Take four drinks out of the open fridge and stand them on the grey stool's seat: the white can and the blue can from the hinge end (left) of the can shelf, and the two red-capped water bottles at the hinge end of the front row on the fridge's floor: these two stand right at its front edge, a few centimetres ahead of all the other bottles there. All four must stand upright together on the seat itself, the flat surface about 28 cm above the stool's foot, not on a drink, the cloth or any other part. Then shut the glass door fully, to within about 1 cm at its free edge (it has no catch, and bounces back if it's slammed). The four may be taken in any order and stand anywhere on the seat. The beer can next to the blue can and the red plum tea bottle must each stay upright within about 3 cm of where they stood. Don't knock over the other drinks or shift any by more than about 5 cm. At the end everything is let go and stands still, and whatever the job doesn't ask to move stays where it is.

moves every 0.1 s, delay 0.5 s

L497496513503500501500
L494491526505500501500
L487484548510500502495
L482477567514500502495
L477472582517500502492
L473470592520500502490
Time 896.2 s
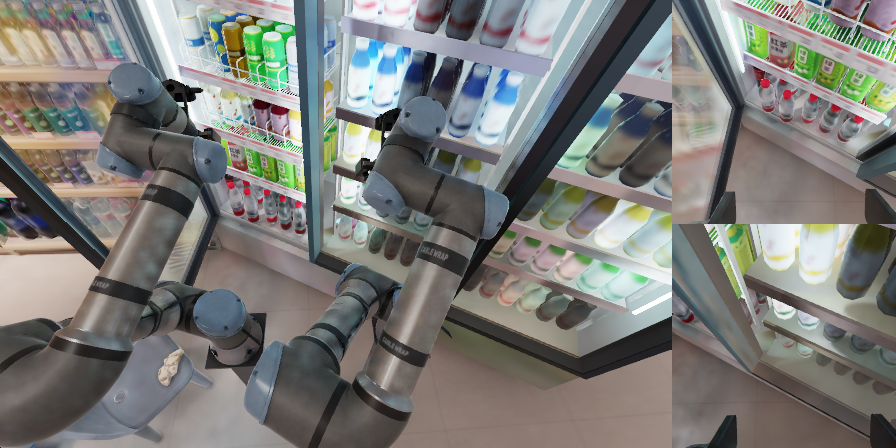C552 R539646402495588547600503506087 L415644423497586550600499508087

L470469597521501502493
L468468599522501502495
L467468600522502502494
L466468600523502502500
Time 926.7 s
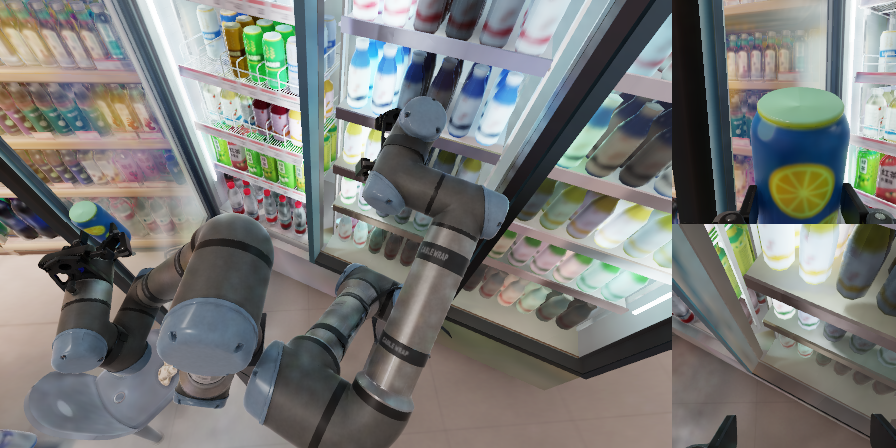C552 R539646402495588547600503506087 L369655364464508593593500536059

L437581451492478493490
L438590460493480493490
L439597466494481493490
L443603473495483493490
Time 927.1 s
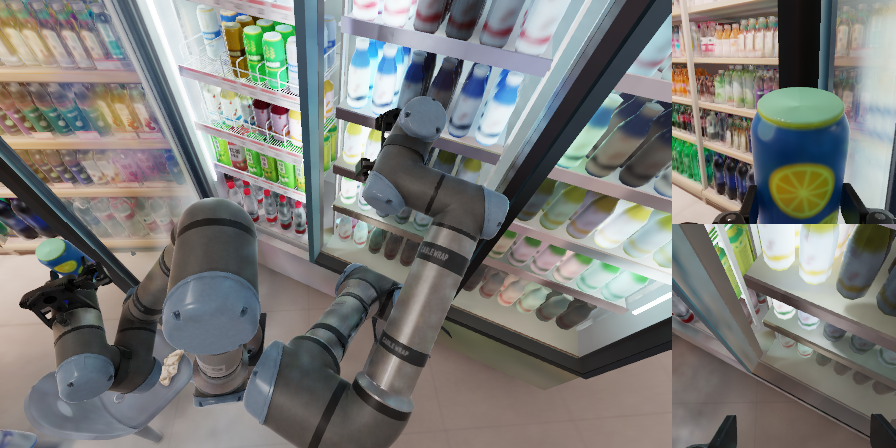C552 R539646402495588547600503506087 L356665344441514580580500559059

L446608478496483494490
L451612482496484494490
L456614485497484495490
L462617487497483495490
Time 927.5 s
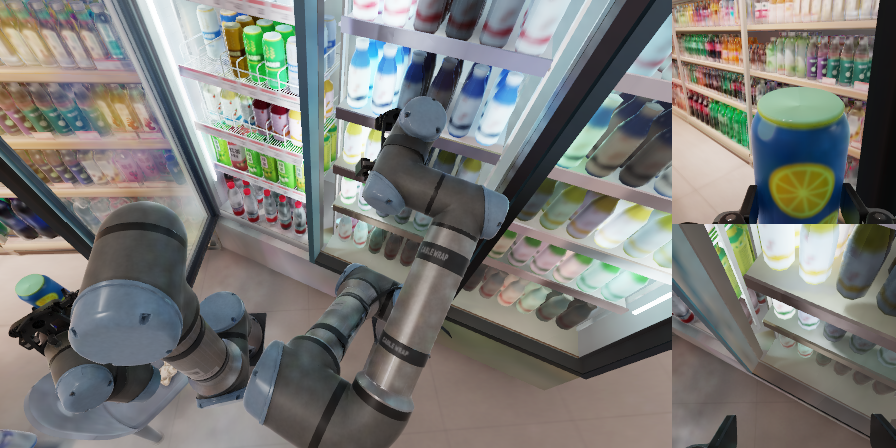C552 R539646402495588547600503506087 L339685329427525564566500575059

L467619488497483495490
L475621488498483496490
L480622489499483496490
L488623490499484498490
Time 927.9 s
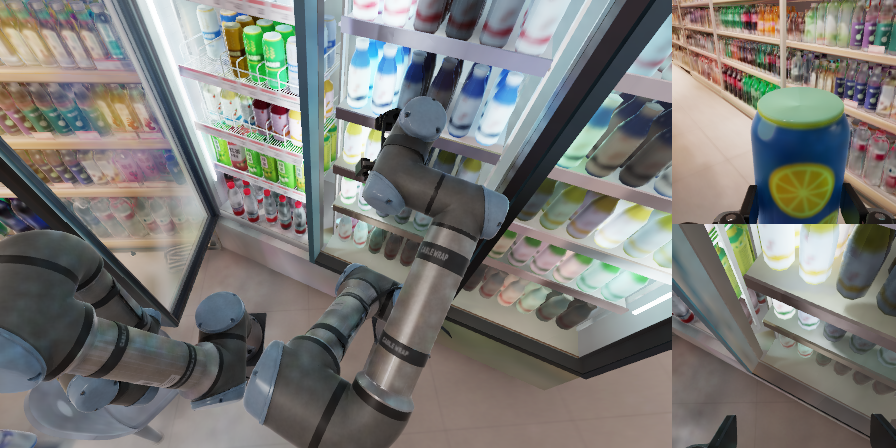C552 R539646402495588547600503506087 L327707324421530553556500583059

L494623491500484499490
L501623492500486500490
L507623493500487501490
L512623494501489502490
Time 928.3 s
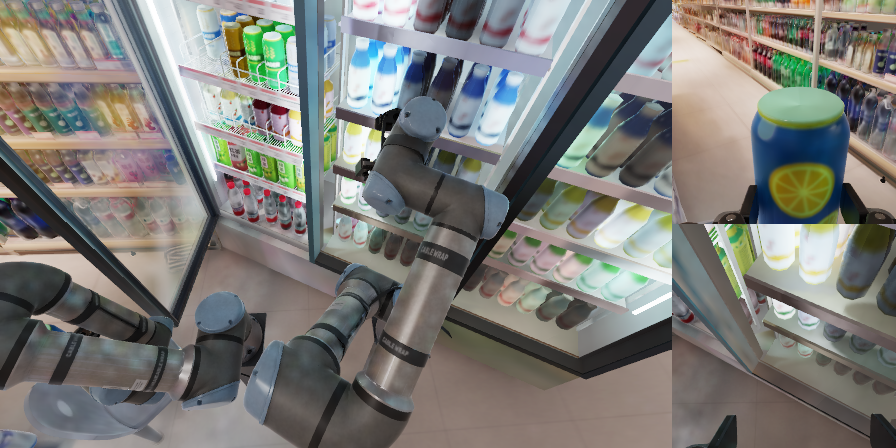C552 R539646402495588547600503506087 L317735321416535541544500590059

L516623494501490503490
L518620495501492503490
L518616496501494503490
L515598497501496503490
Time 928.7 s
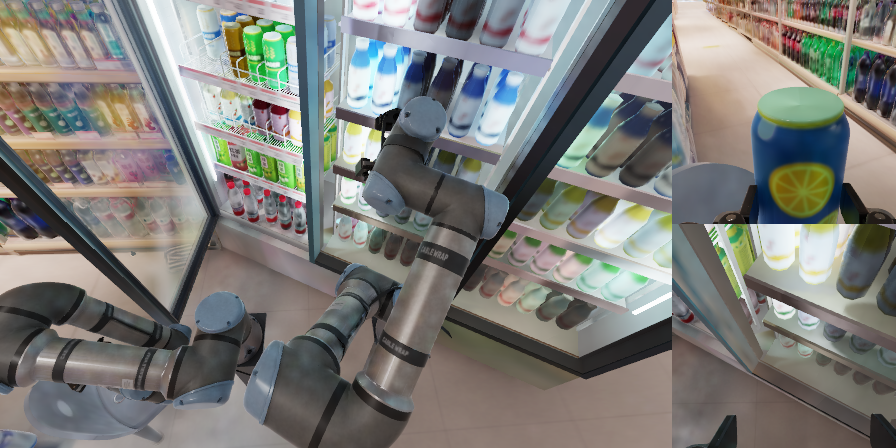C552 R539646402495588547600503506087 L313764319412537529531500595059

L512581498501497502490
L508560499
L505545499
L503530499
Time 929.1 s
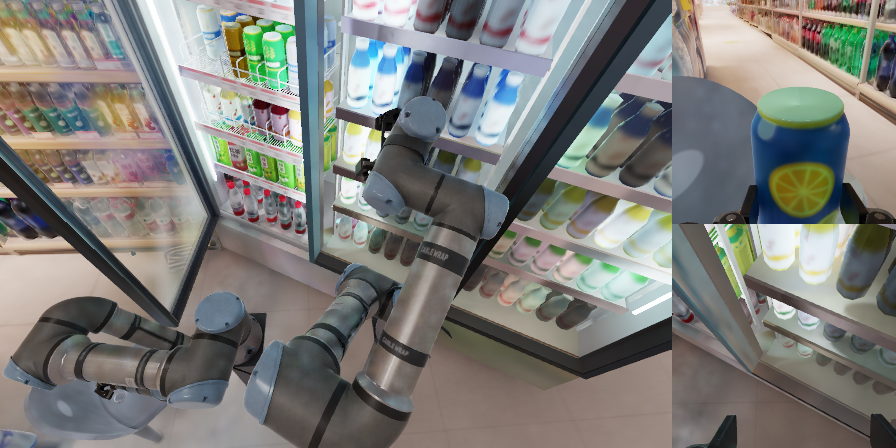C552 R539646402495588547600503506087 L316798317408535520522500598059

L502518500
L501510500
L501506500
L500504500
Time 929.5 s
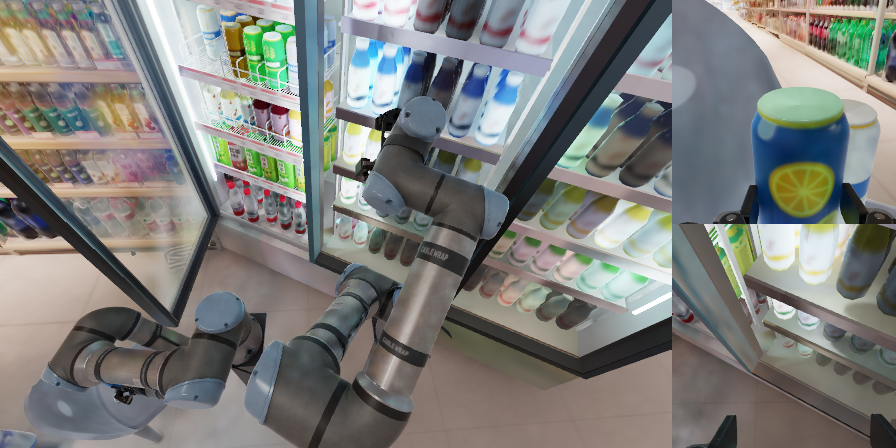C552 R539646402495588547600503506087 L319818317407532518519500598059

L500503500
hold
hold
hold
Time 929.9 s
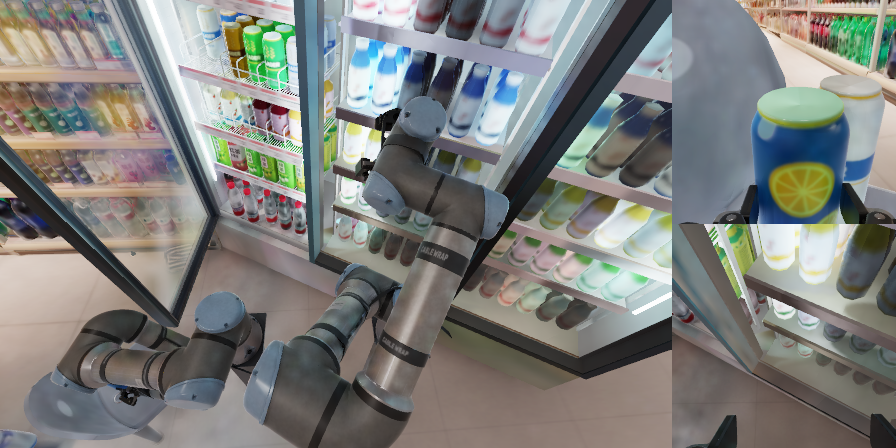C552 R539646402495588547600503506087 L319823317407532518519500598059

hold
hold
hold
L500499500500500500526
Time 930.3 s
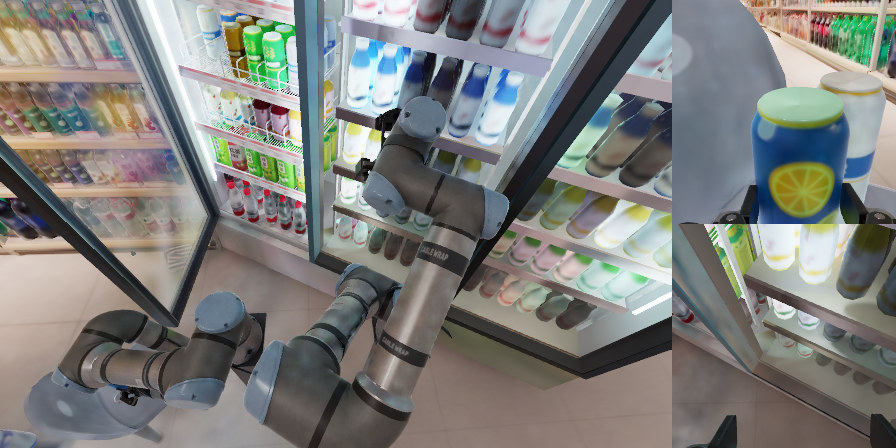C552 R539646402495588547600503506087 L319824317407532518519500598059

L500499500500500500526
L500499500500500500526
L500499500500500500526
L500499500500500500526
L500499500500500500512
hold
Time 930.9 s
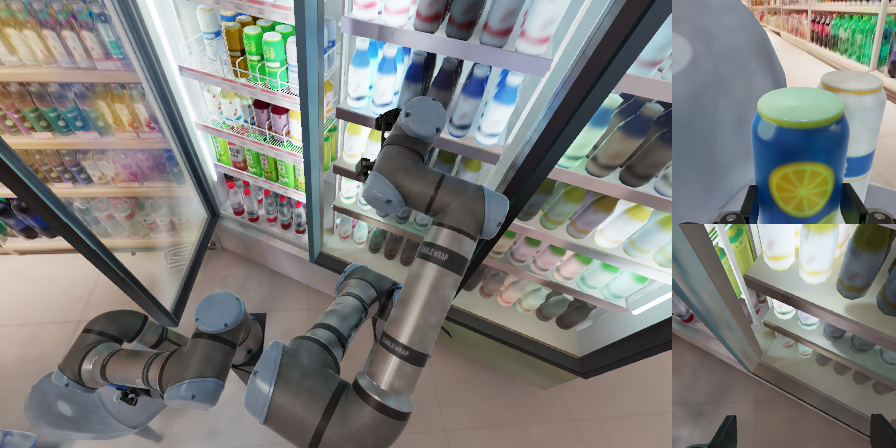C552 R539646402495588547600503506087 L319824317407533518519500598059

hold
hold
hold
L500485500
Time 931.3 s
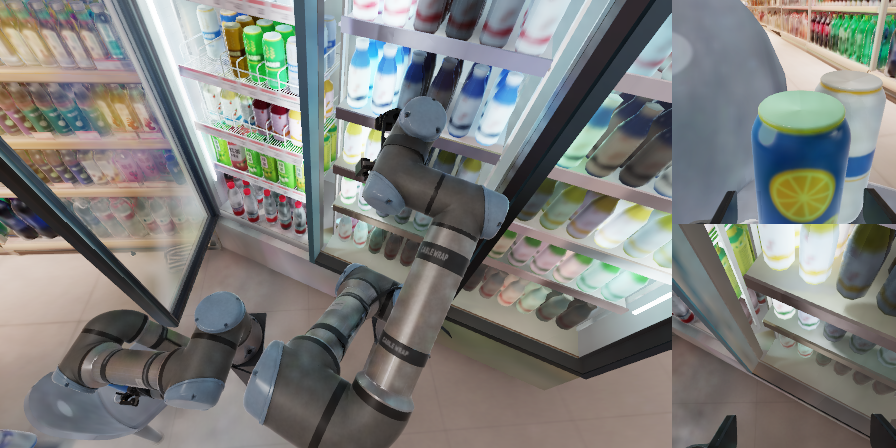C552 R539646402495588547600503506087 L320824317407533518519500598085

L500469500500501499500
L501446501499503496500
L502427503498505493500
L504415507496510487500
L507408510495514483500
L512409517493520478500
L518410523491525476500
L524416531490529476500
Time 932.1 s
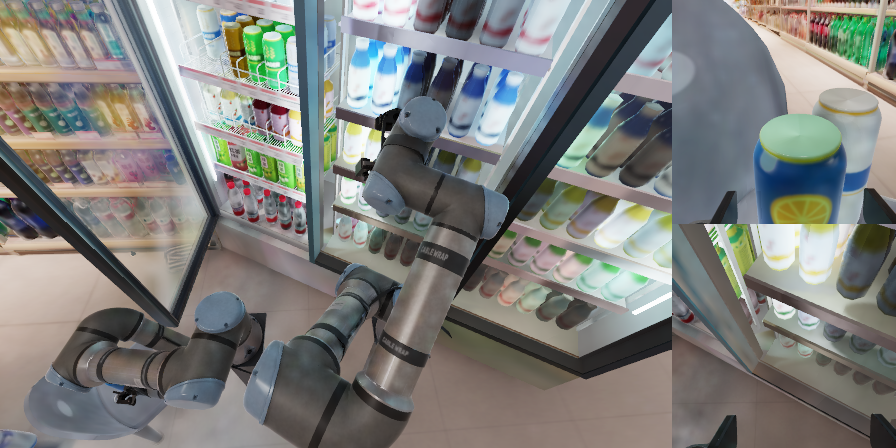C552 R539646402495588547600503506087 L320820317407533518519499598085

L530422536489533477500
L535429541489536480500
L538434544489538483500
L541440544489539486500
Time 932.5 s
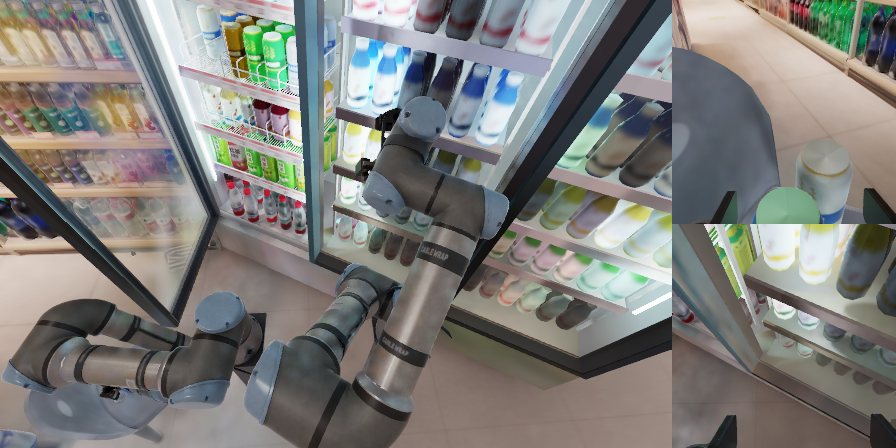C552 R539646402495588547600503506087 L320796319415546526530500595085

L543444544489539488500
L545447542489540490500
L547449540490540492500
L551451538490540493500
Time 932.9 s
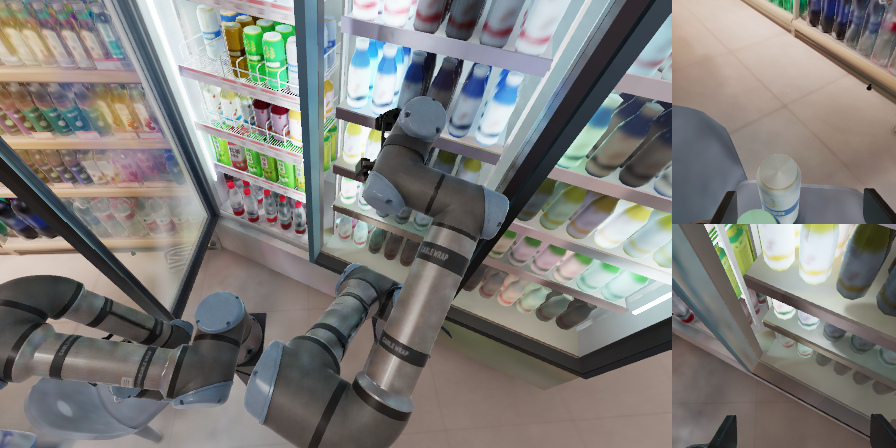C552 R539646402495588547600503506087 L324779326432562539550501586085

L554451536491541495500
L560451534491541496495
L565450533491542497495
L571449534492543498492
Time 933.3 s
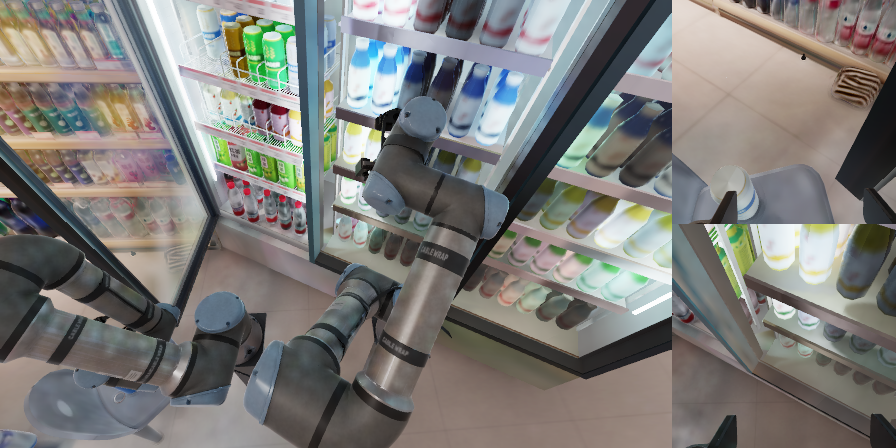C552 R539646402495588547600503506087 L334763338458575552578500563085

L575448535493543499492
L576451542494542499492
L575453547496541500494
L569461558497536500493
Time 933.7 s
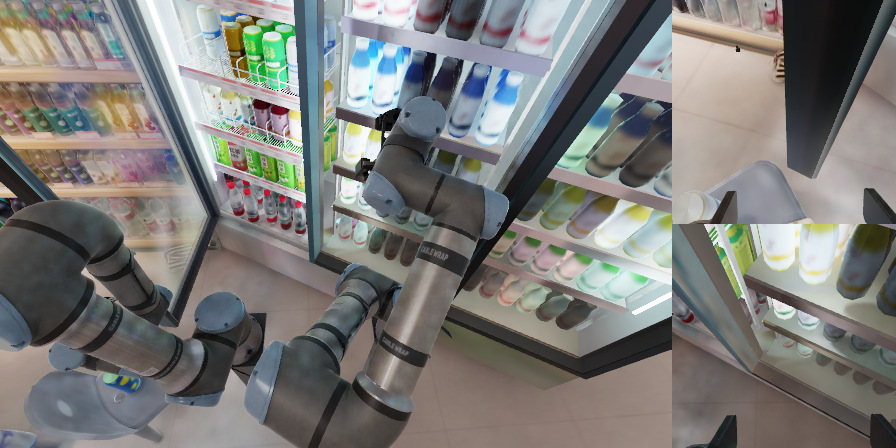C552 R539646402495588547600503506087 L346751347480581556594500533085

L562468567499532500495
L550479580500525500494
L541488590501519500495
L530499599501513499493
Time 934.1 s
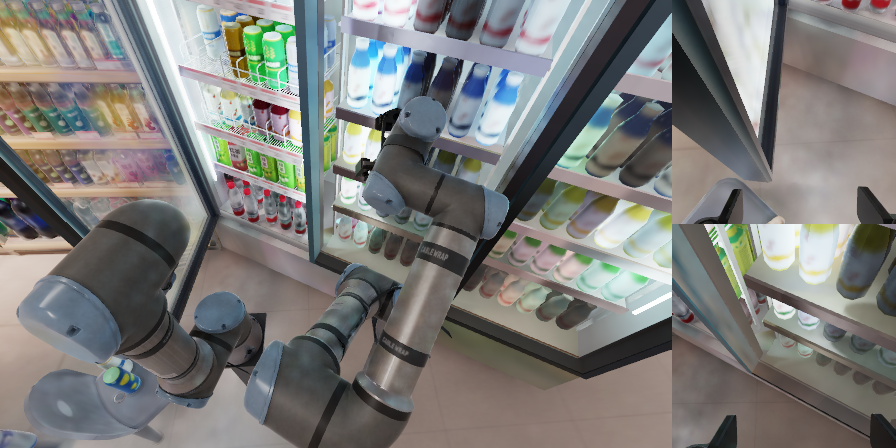C552 R539646402495588547600503506087 L361740355498584554600500503079

L521506605502508499494
L513513609502503499492
L508518611502500499494
L504522612502498499493
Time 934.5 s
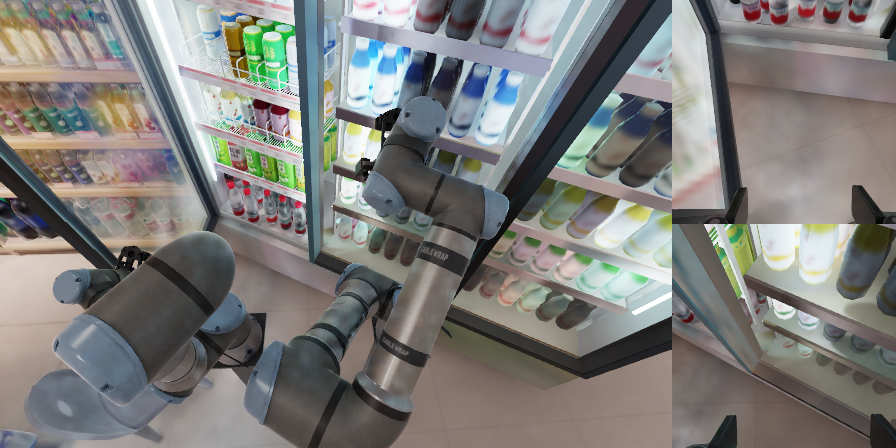C552 R539646402495588547600503506087 L378730372515585550596500471072

L502525612502496499495
L500528612503495499493
L499530611503494499494
L499531611504493499500
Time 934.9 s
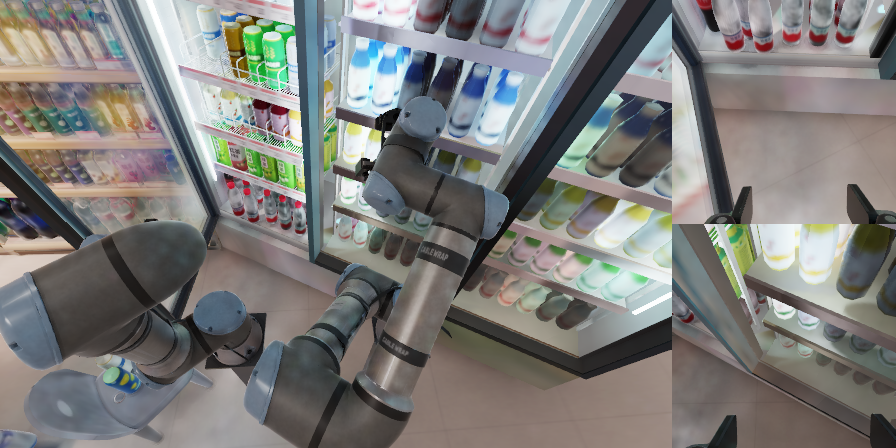C552 R539646402495588547600503506087 L383731397520584550593500463066

L499533610504493499500
L500534610505492498500
L500535610505492498500
L501537609506492498500
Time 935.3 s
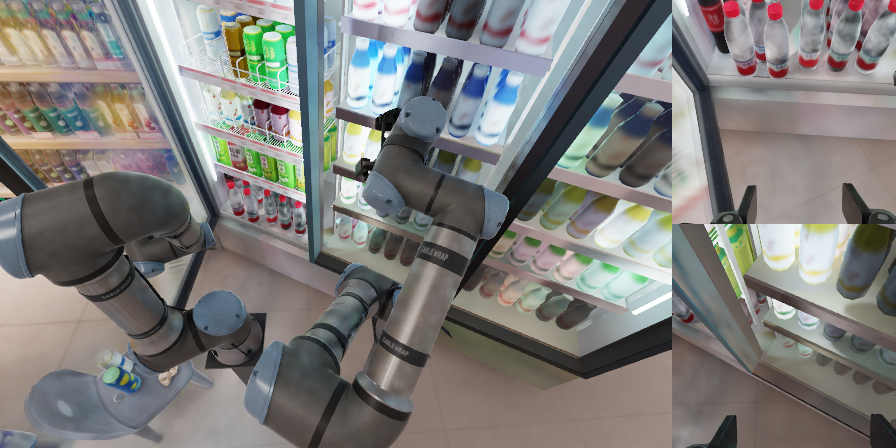C552 R539646402495588547600503506087 L383736424519583552594500466061

L502538609506492498500
L504539608506492498500
L505540607506492498500
L508540606505494499500
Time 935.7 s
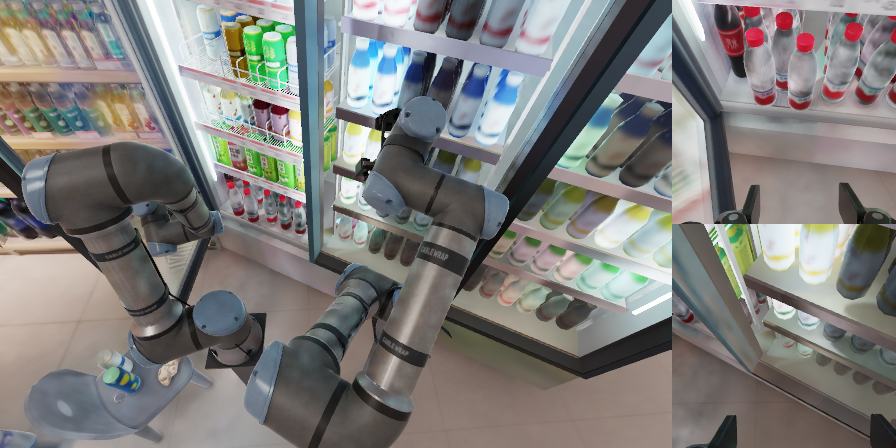C552 R539646402495588547600503506087 L383744450516581556596500472057

L511540604504495499500
L512535591502497500500
L512531578
L509522554
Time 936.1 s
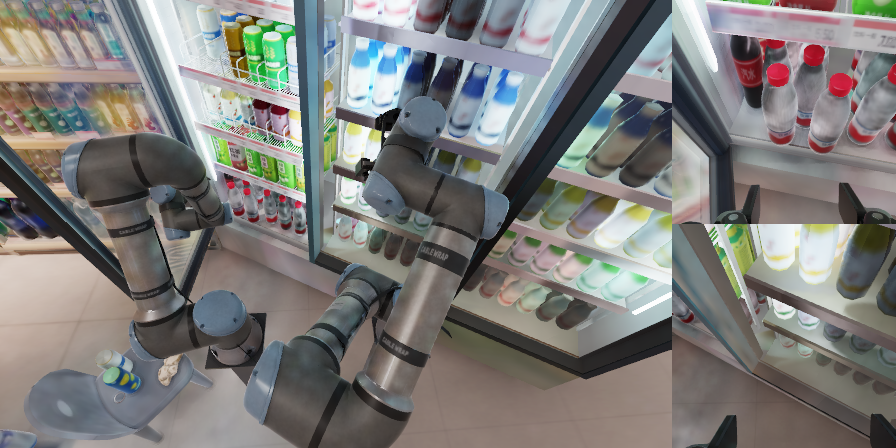C552 R539646402495588547600503506087 L383752476514578561598500478057

L506515534
L504509518
L502506508
L501504503
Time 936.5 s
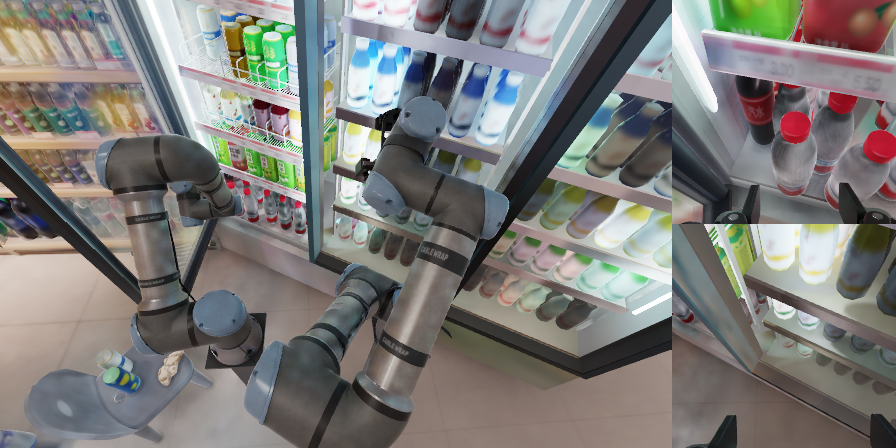C552 R539646402495588547600503506087 L384760499512576564598500482057

L501503501
hold
hold
hold
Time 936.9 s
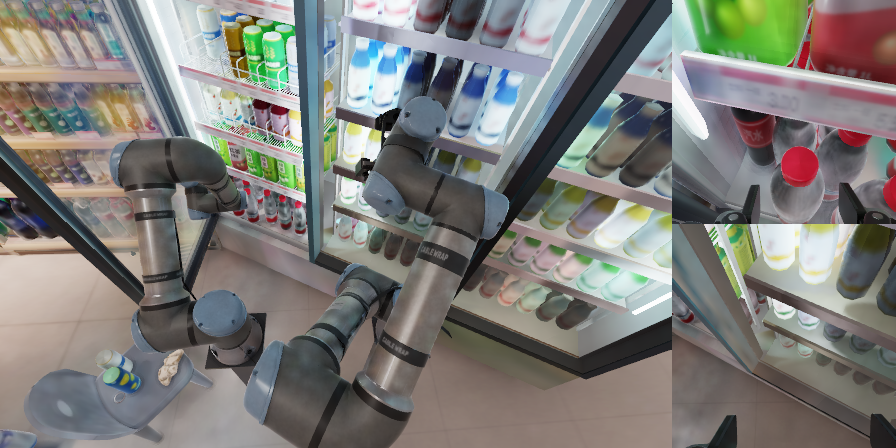C552 R539646402495588547600503506087 L386765511511576565599500483057

hold
hold
hold
hold
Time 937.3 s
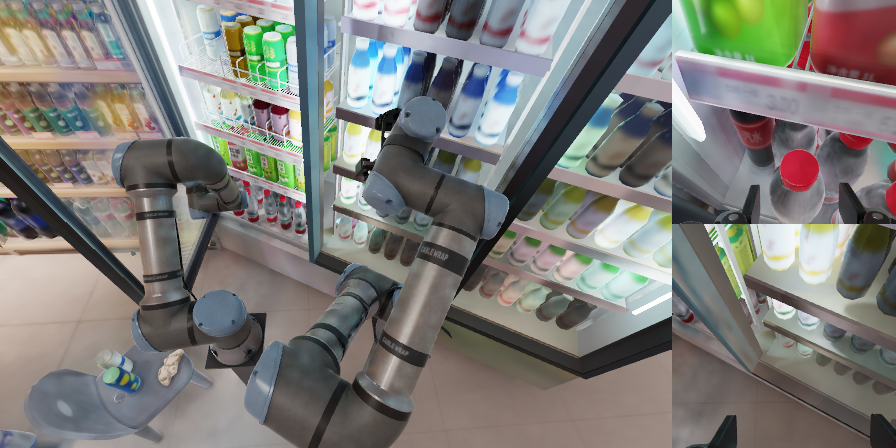C552 R539646402495588547600503506087 L387766512511576564599500483057

L499498500
L499498501
L499498501
hold
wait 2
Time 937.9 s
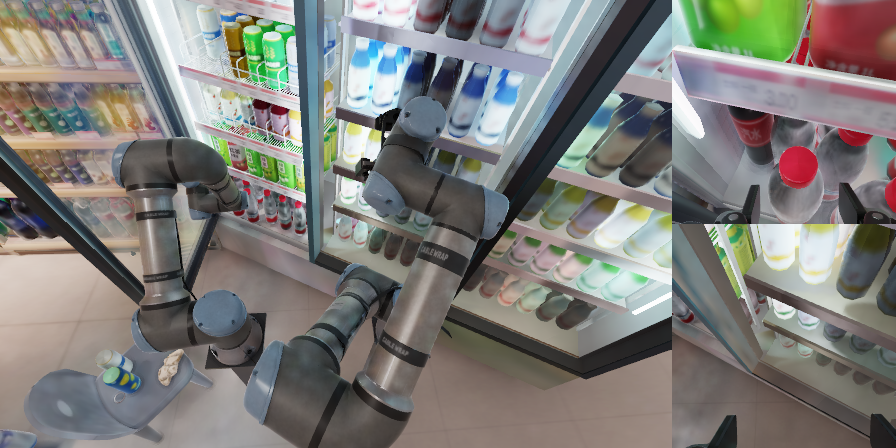C552 R539646402495588547600503506087 L387766512511576564599500483057

hold
L502505507
L504511514
L506516518
L507521520
L506520519
L505519517
L503515512500500499481
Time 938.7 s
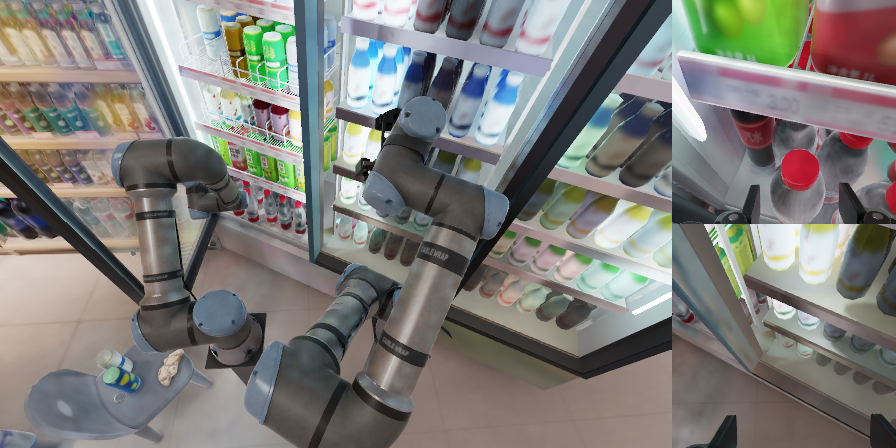C552 R539646402495588547600503506087 L386765513511576565599500483057

L502511507500500499481
L502508503500500499460
L502506501500500500460
L501505500499500500460
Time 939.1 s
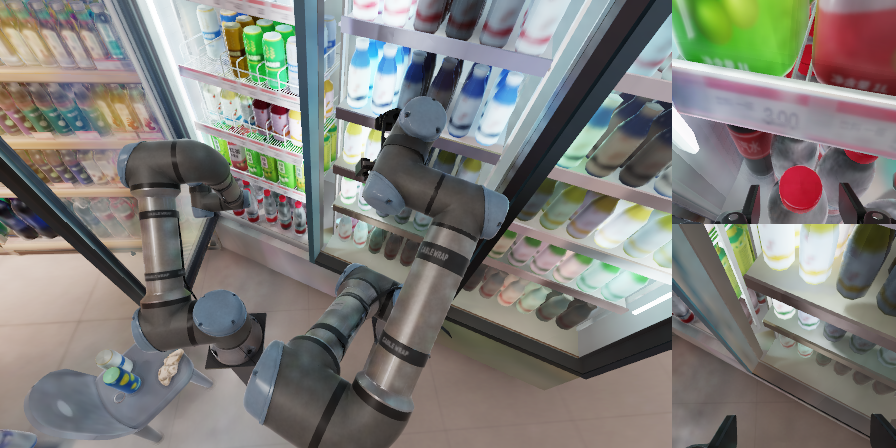C552 R539646402495588547600503506087 L388769517511575565598500483057

L501504500499500500461
L501503500499500500470
L500503499499500500470
L500503498499500500471
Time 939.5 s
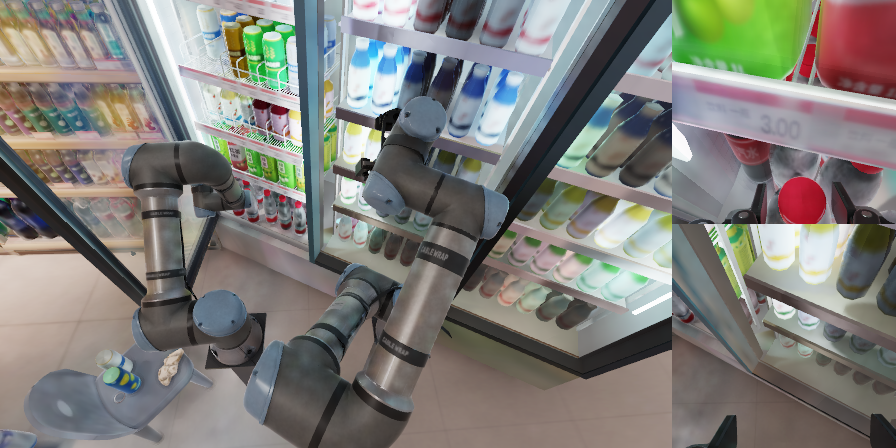C552 R539646402495588547600503506087 L388771520511575565598500483043

L500502498
L500502498
L500502498
L500502498
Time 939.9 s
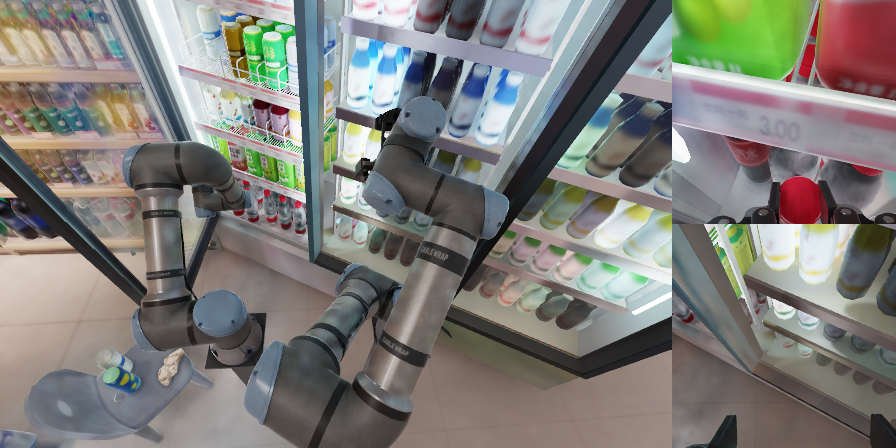C552 R539646402495588547600503506087 L388771520512575565598500482029

L500502498
L500502498
L500502498
L500502498
L500498498
L500494498
L500490498
L500486498
L500487499
L500487500
L500490500
L500493500
L499494501
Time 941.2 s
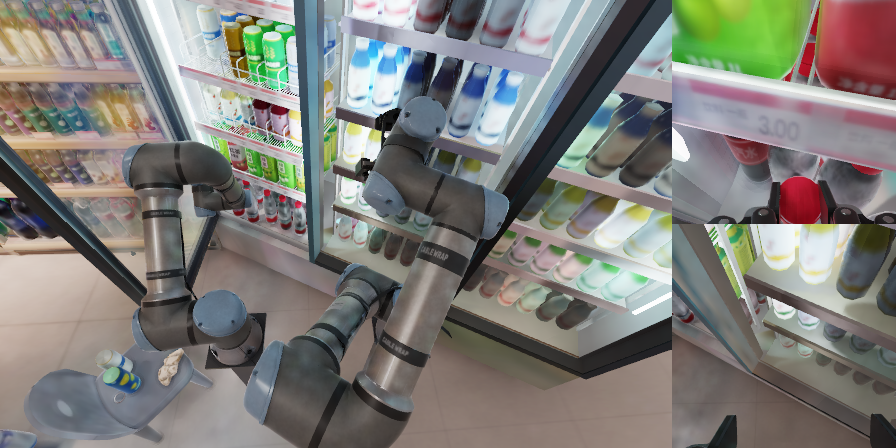C552 R539646402495588547600503506087 L388771520512576564598500482028

L499495501
L499495501
L499496501
L500498500
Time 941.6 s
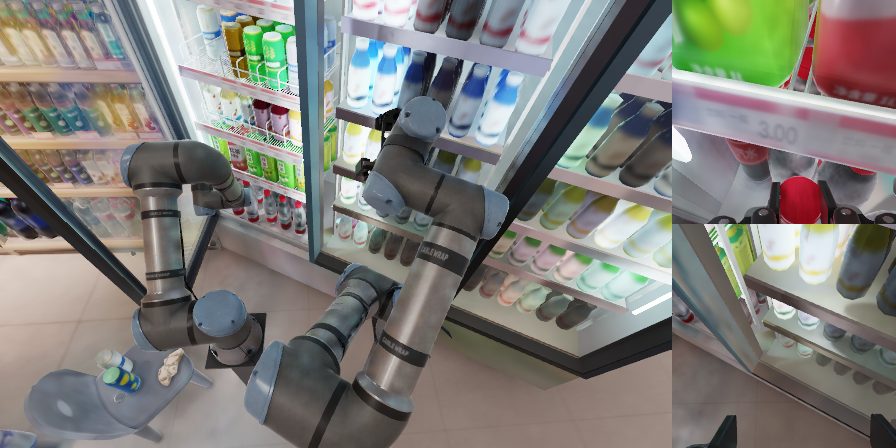C552 R539646402495588547600503506087 L389770520512576564598500482028

hold
hold
hold
hold
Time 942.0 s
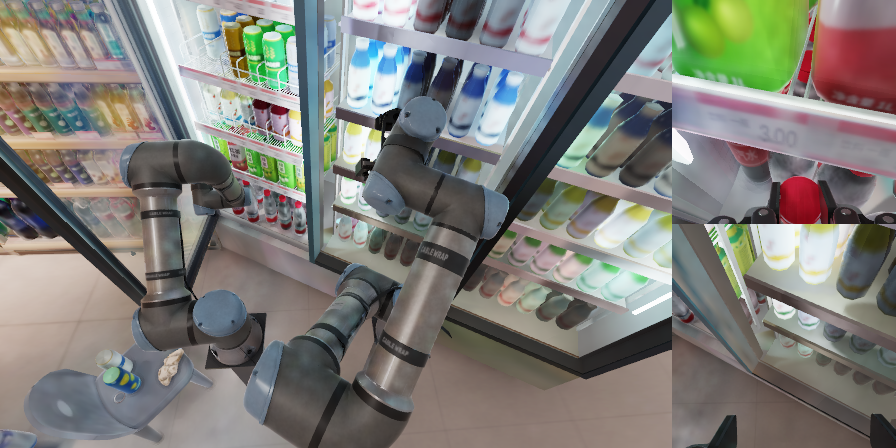C552 R539646402495588547600503506087 L389768520512576564598500482028

hold
L492499486
L484498472
L475493449
L469487431
L473478416500502500490
L478469405
L487461400500504500490
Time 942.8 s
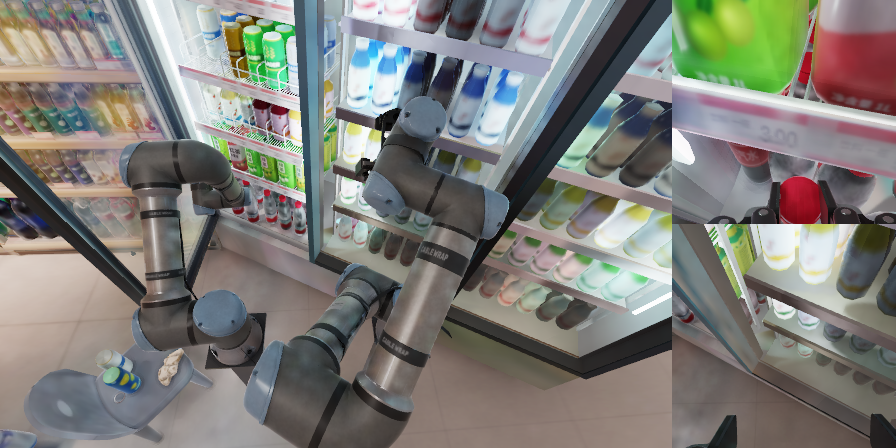C552 R539646402495588547600503506087 L388768519511576564598500483028

L494456397500505500490
L500453396500505500490
L505451396499505500490
L508451395499505500490
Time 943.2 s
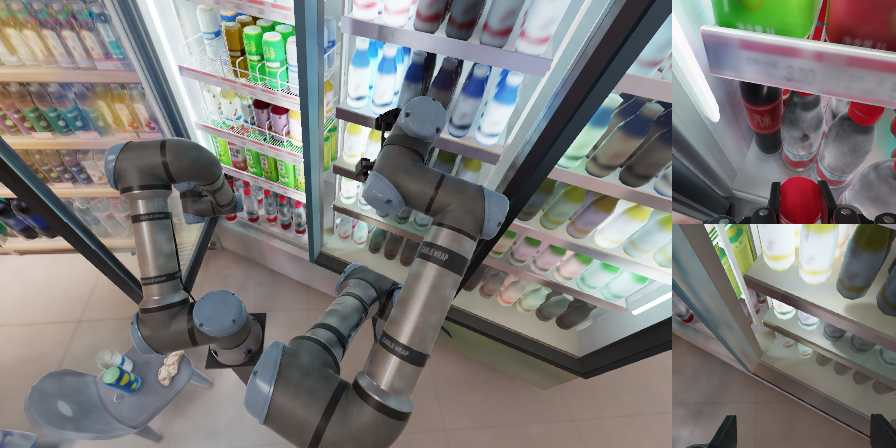C552 R539646402495588547600503506087 L382766507511576564598500483028

L510451395499504500490
L511453394499504500490
L511454394500504500490
L510456393500505500490
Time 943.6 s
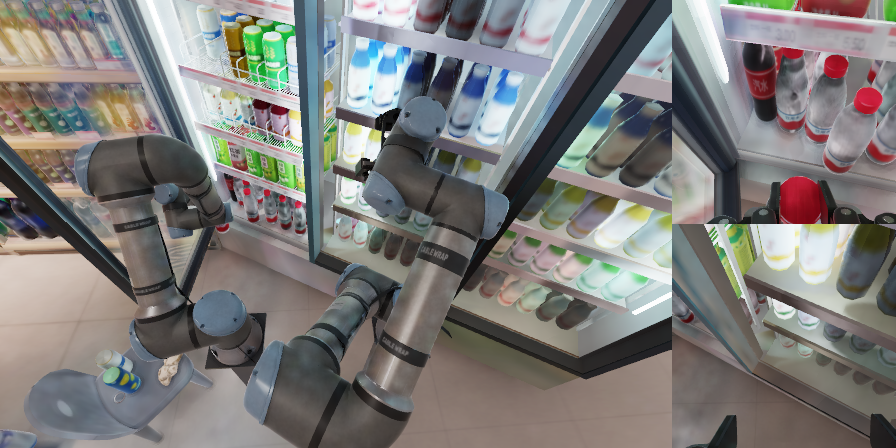C552 R539646402495588547600503506087 L379755480514576564598500479028

L509457393500505500490
L507460392500505499490
L506462391500505499490
L505465390501504499490
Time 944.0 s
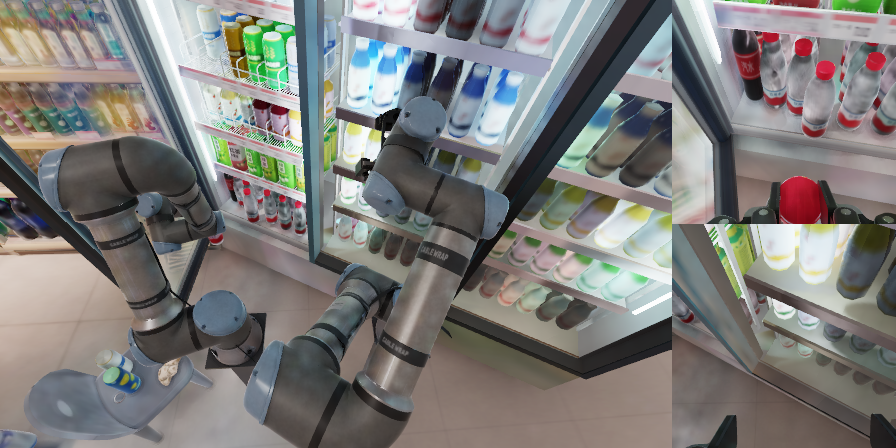C552 R539646402495588547600503506087 L381744458516576563597500476028

L504468389501504499490
L500473388501502500490
L497478388500500500490
L489487390500494500490
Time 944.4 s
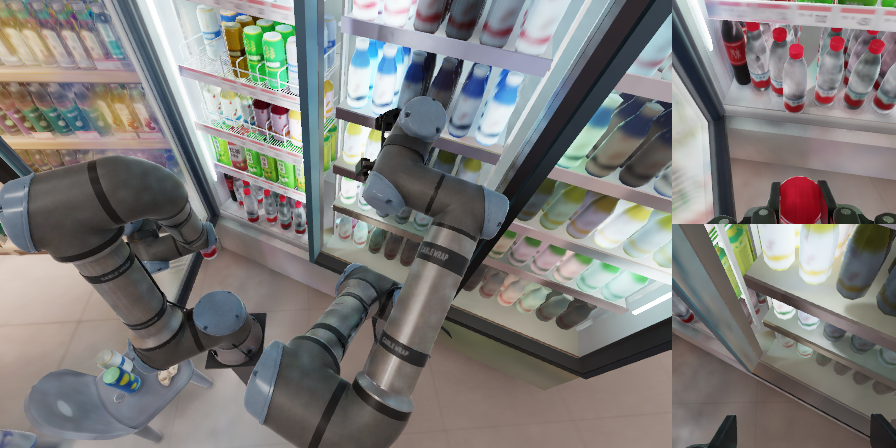C552 R539646402495588547600503506087 L383732429518576562596500472028

L482495392499489500490
L468510400498482500490
L456523406498477500490
L443538420498474499490
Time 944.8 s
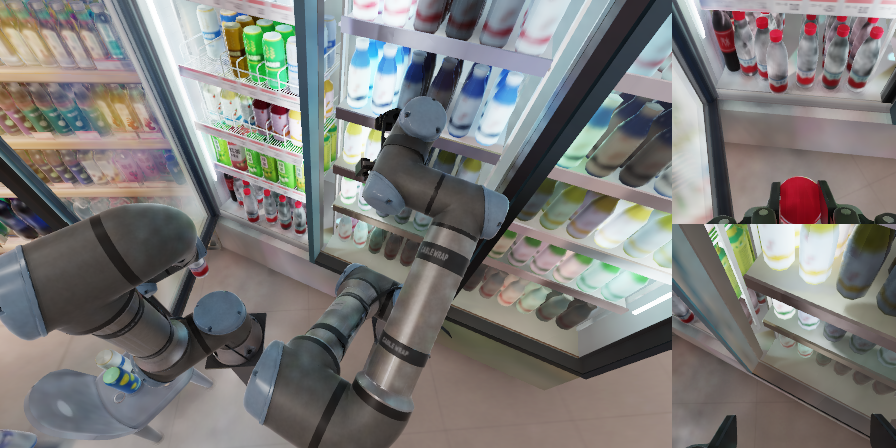C552 R539646402495588547600503506087 L383724402520576562595500469028

L433549431499473499490
L425559447500474499490
L420566458501476500490
L419573471502479500490
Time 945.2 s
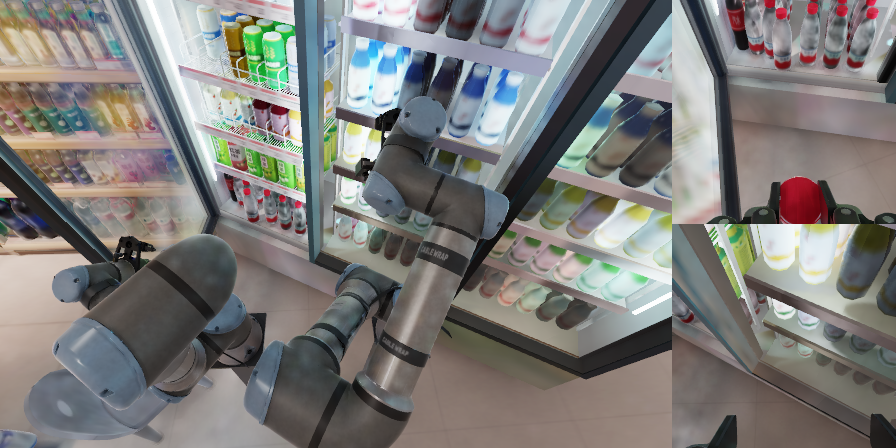C552 R539646402495588547600503506087 L378722376515576563597501477028

L419578481502481500490
L421582491502483500490
L423586498502485500490
L429591503502487500490
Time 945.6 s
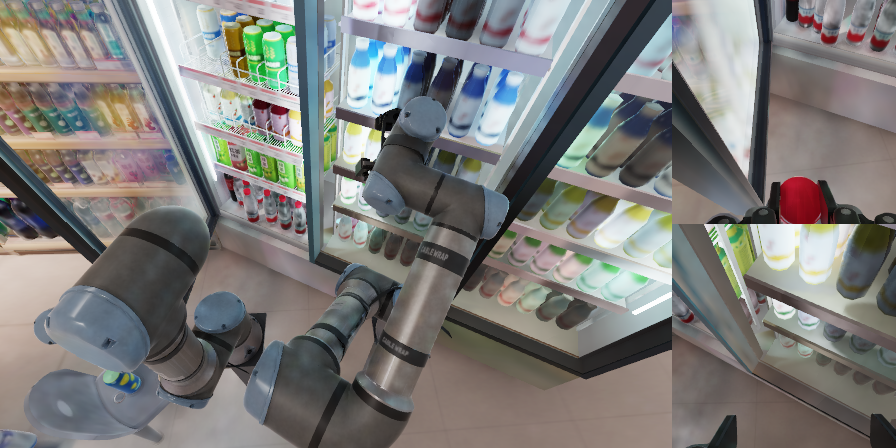C552 R539646402495588547600503506087 L362733359501577563600500498028

L433595506501488500490
L445598507501490500490
L455599507501491499490
L469586506501494499490
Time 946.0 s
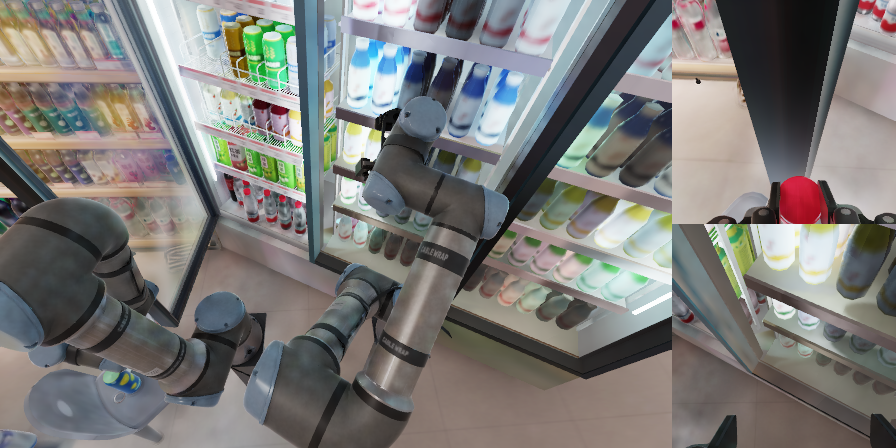C552 R539646402495588547600503506087 L342750354490576564599500515028

L481573504501496499490
L490556503
L495543502
L498528501
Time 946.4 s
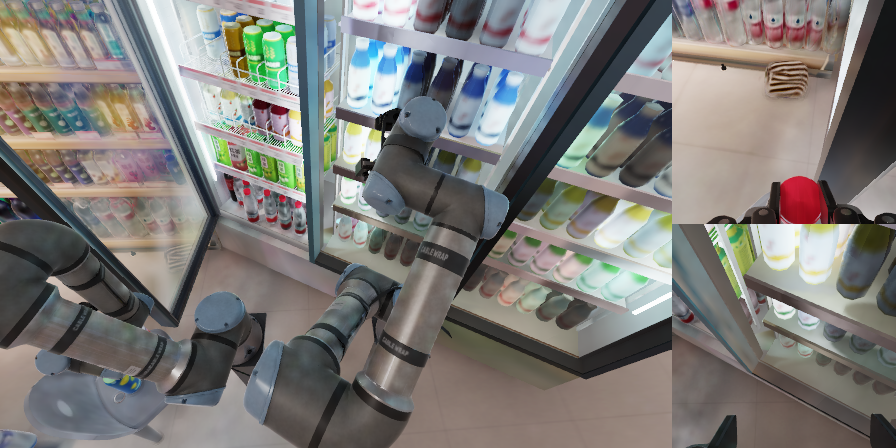C552 R539646402495588547600503506087 L326772355483576563597501525028

L499518501
L500510501
L500506501
L501503500
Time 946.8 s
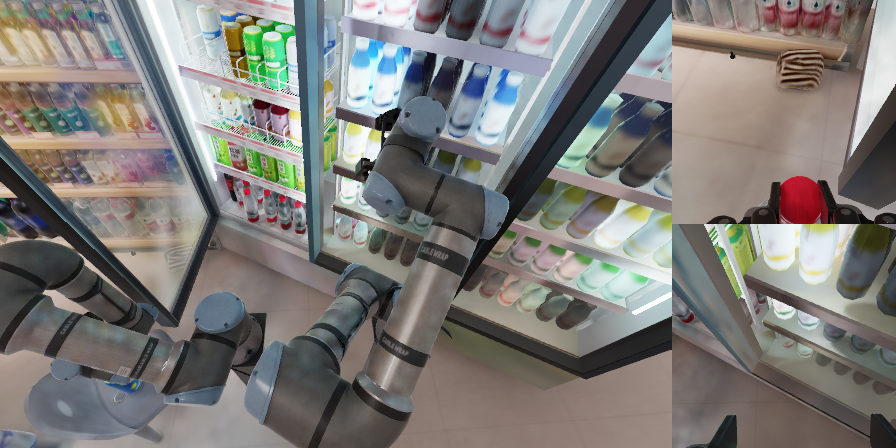C552 R539646402495588547600503506087 L319790356481575563596500529028

L501502500
hold
hold
hold
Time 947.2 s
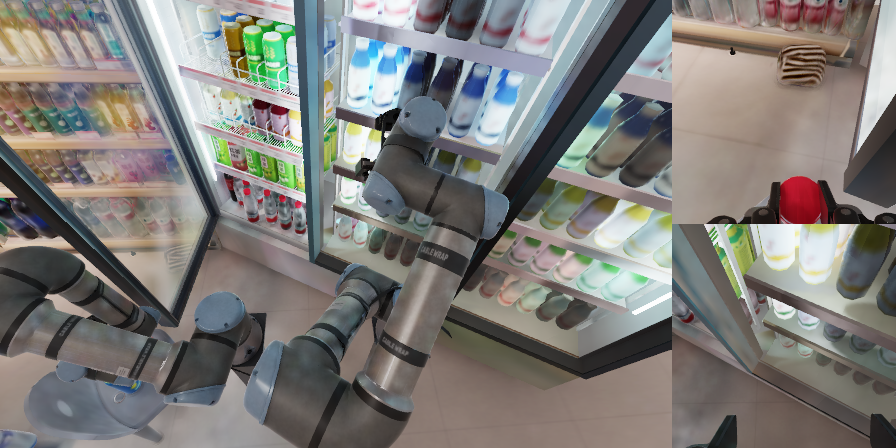C552 R539646402495588547600503506087 L319796356481575563596500529028

hold
hold
L500499500500500500533
L500499500500500500533
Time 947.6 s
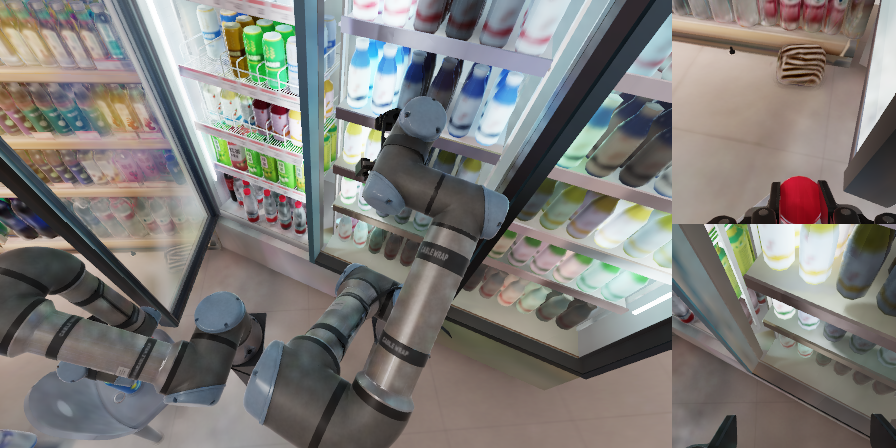C552 R539646402495588547600503506087 L319796356481575563596500529028

L500499500500500500533
L500499500500500500533
L500499500500500500530
L500500500499500500516
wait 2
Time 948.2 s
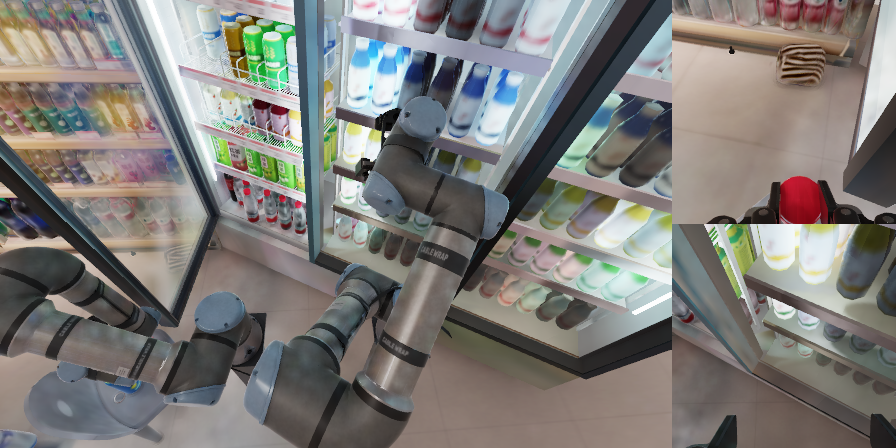C552 R539646402495588547600503506087 L319796356481575563596499529030

hold
hold
hold
hold
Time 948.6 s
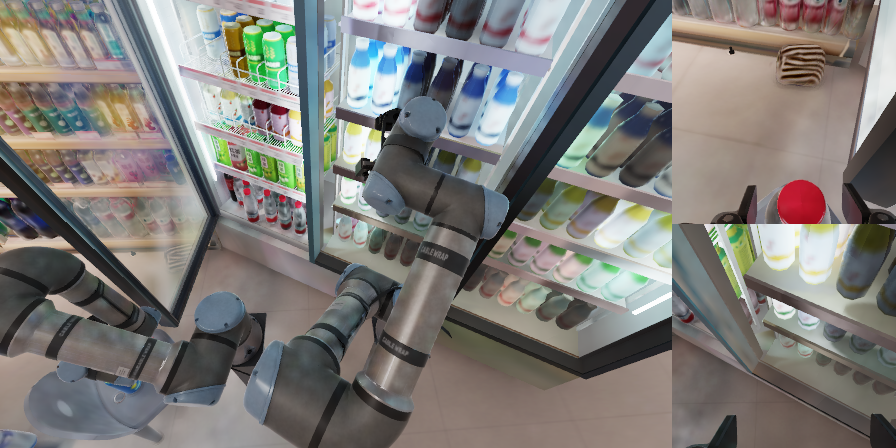C552 R539646402495588547600503506087 L319796356481575563596499529061

L503484497
L505469494
L517447492498504500500
L528429490496507499500
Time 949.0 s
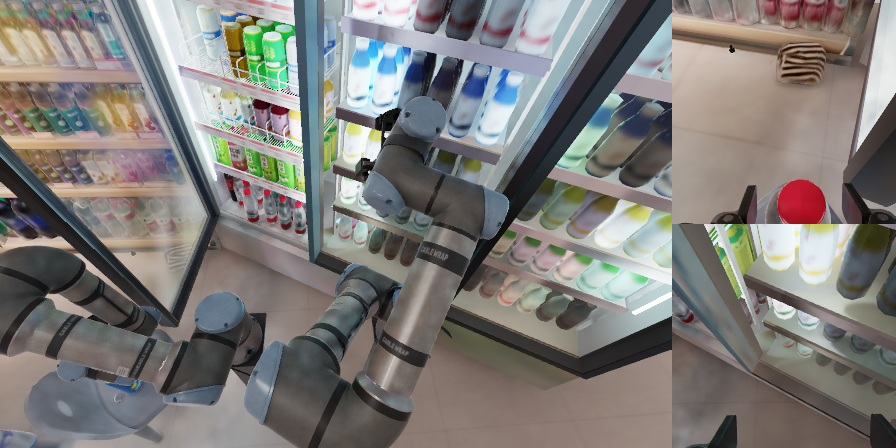C552 R539646402495588547600503506087 L319796356481576563596500529061

L545419493494512499500
L558415496492516499500
L571416500491520499500
L579419504490523499500
L586424506491525499500
L590428507492527500500
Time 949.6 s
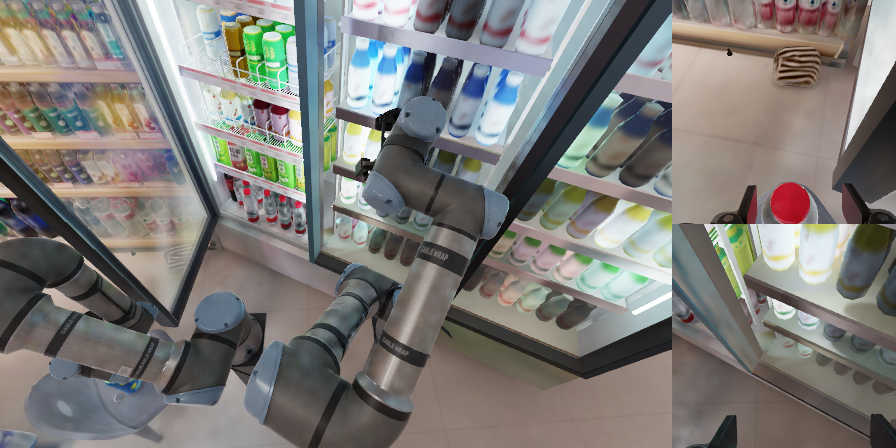C552 R539646402495588547600503506087 L322785354483577562596500527061

L593431511493529500500
L595434514495530501500
L591439526496531501500
L586443536498531501500
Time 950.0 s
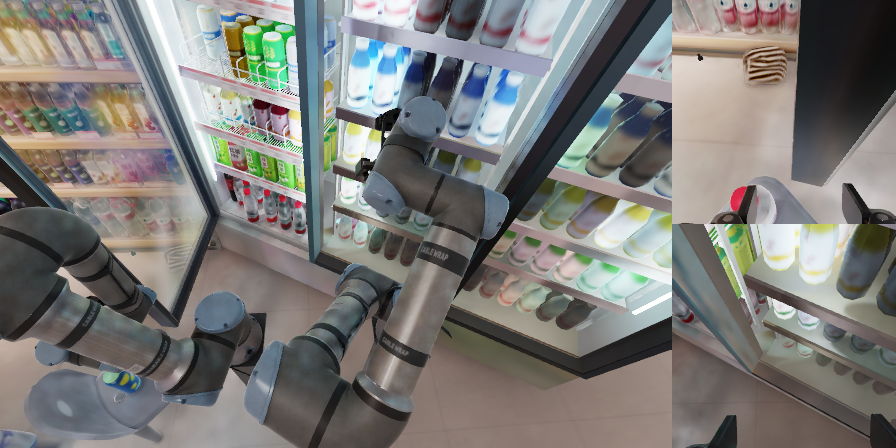C552 R539646402495588547600503506087 L337764354493581558599500512061

L573455554499528500500
L562464568500524500500
L547479584501518499500
L536490596502512499500
